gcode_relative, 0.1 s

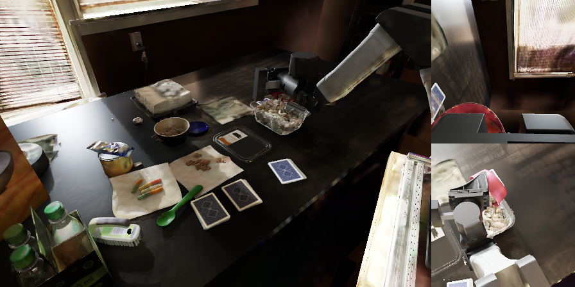R 284 487 186, 64 77 -3, 6 -1 100, 7. Camera -493 193 480, 65 49 -59, 58 -81 -4

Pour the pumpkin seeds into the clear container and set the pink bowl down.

G91 G1 X-6.8 Y2.4 Z-1.2 A-2.8 B-3.5 C0.2 S0.0
